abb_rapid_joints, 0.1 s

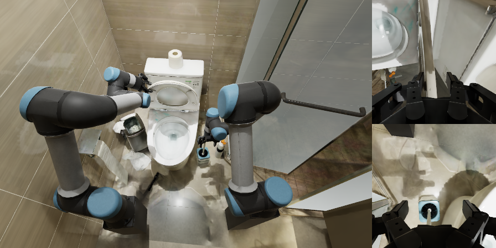R joints -173 -49 123 -150 -85 -179, 402 -146 457, -25 5 -97, -9 99 8, 85. L joints -194 -62 106 -167 -115 -105, 674 207 756, 38 -54 -75, 90 1 45, 38. Camera -186 43 1641, 55 -4 -84, -6 -100 0
T_ROB_R: MoveAbsJ [-173.0,-48.6,122.8,-150.0,-85.3,-179.2], vmax, fine, tool0;
T_ROB_R: g_MoveTo 85.0;
T_ROB_L: MoveAbsJ [-194.3,-62.5,105.9,-167.2,-115.2,-105.0], vmax, fine, tool0;
T_ROB_L: g_MoveTo 37.7;

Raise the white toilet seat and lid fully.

T_ROB_R: MoveAbsJ [-173.0,-48.0,119.2,-144.3,-87.9,-182.1], vmax, fine, tool0;
T_ROB_L: MoveAbsJ [-193.9,-60.5,99.3,-158.8,-115.5,-105.4], vmax, fine, tool0;
T_ROB_L: g_MoveTo 37.9;
